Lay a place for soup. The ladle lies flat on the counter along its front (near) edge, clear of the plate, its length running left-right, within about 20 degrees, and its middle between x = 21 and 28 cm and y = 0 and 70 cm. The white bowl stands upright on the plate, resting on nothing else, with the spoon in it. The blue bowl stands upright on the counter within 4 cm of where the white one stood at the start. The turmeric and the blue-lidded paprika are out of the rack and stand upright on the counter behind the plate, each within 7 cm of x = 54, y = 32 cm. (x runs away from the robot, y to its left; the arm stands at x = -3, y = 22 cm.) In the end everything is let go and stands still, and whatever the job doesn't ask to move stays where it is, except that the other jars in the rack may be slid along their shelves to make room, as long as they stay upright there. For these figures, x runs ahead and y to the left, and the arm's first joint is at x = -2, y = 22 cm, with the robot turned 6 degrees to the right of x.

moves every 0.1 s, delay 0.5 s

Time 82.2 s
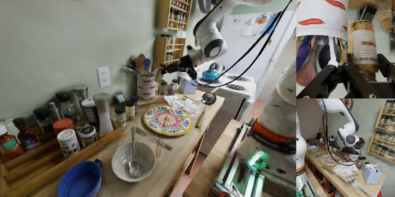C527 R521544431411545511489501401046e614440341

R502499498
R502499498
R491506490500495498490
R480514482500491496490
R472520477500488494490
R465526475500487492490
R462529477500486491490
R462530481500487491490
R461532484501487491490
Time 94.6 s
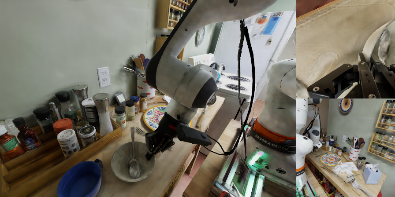C527 R503594319453585477423448464007e583446335

R498498501
R499498501
R501493500
R503487500
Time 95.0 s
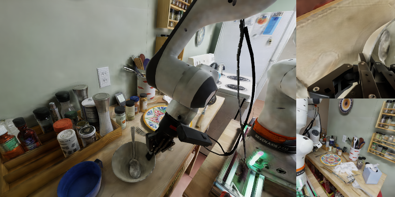C527 R503594320453585478423448464007e583446335

R504471500
R505455500
R507458499
R511467498
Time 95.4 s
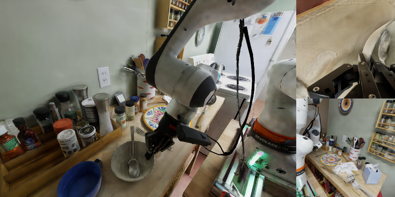C527 R503593320452585478423447464007e584446335

R514480498
R514491499
R512497498
R509499496
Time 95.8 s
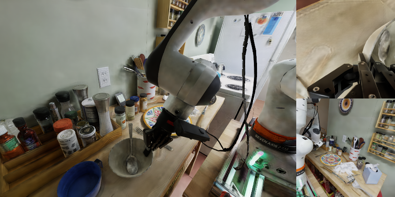C527 R501589320453585477423448463007e587445333

R508498496
R506497495
R504496495
R502496496
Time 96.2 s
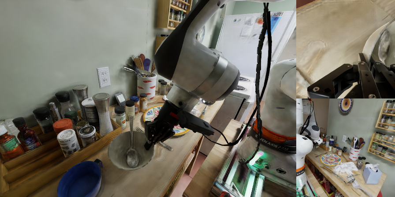C527 R502582321451585479423447463007e596442329

R501497498
hold
hold
R499502501
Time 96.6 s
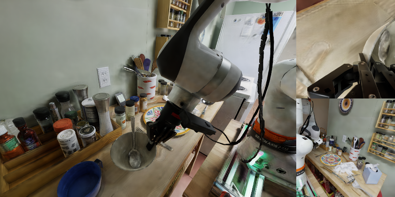C527 R504583320452585478423448463007e597442328

R499502500
R499502500
R499502500
R499502500
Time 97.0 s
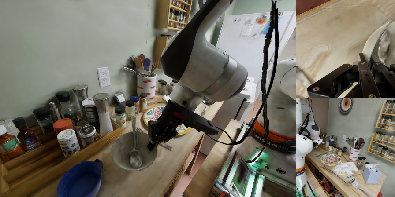C527 R504581320452585478423447464007e599442327

R499502500
R499502500
R499502500
R506502514
R513501527500499500494
R517501535
R522498543500499500494
R524494544
R524492541500499501494
R525491540
R526491541500499502494
R524491538
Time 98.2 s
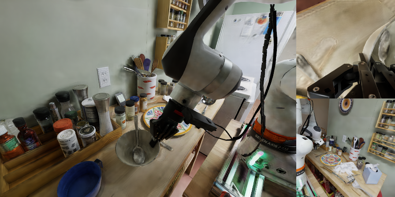C527 R507583326453585477423448463007e600441328

R525491540500498502494
R525492541
R524492539500498502494
R524493541501498502494
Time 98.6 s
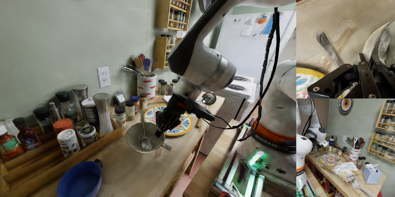C527 R513584338454586476423448462007e605440329

R525493541501497502494
R523493539501497502494
R524493540501497502494
R524494541501497503494
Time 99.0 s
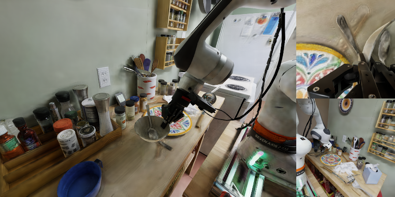C527 R519583350454586475423448462007e609440329

R523494539501497503494
R523494540501497503494
R522494541501497502494
R519494539501497502494
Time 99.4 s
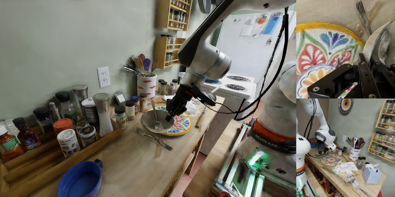C527 R526583362455586475423448461007e611440330

R518496542500497502494
R517500541500497502494
R516503539500497502494
R511505530500497501494
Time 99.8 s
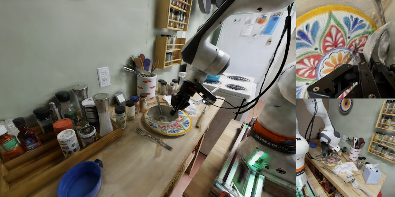C527 R533583373455586475424448460007e612440332

R506511522500497501494
R501515514499497501494
R500517511499497501494
R499517510
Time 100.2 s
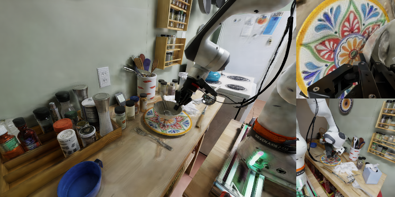C527 R540581384455585475425448459007e612440334

R498515510
R496513509
R495511508
R496510508502500502494
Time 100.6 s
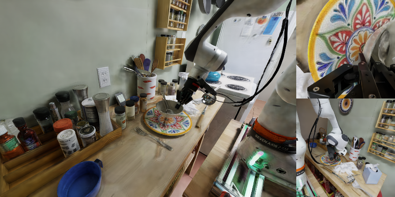C527 R543585389456586474425448458007e609440340

R496509508502500502494
R496509508502500502494
R496507508502500502494
R496505508503500502494
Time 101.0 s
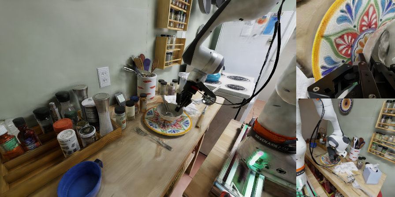C527 R543588389456585472426448458007e606441344

R497503508503501501494
R497502508503501501494
R496501507
R496501507
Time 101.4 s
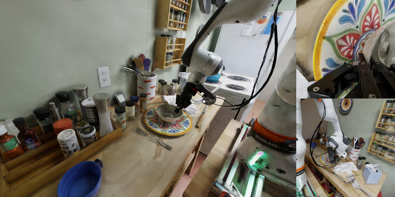C527 R543590389456585471426447458007e604441346

R496501505
R497502503
R498502501
hold
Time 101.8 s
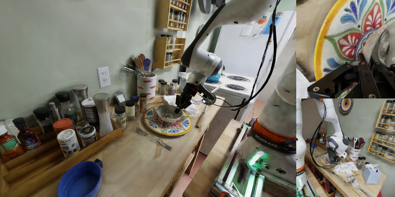C527 R543591390455585472426447458007e603442347

hold
hold
hold
hold
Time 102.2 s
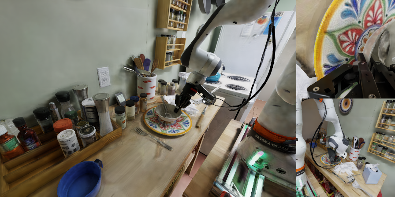C527 R542591391454585474426447458007e603442347

R501499500500500500526
R501498500500500500526
R504492502500500500524
R509487503499500500515
R519471507499500500506
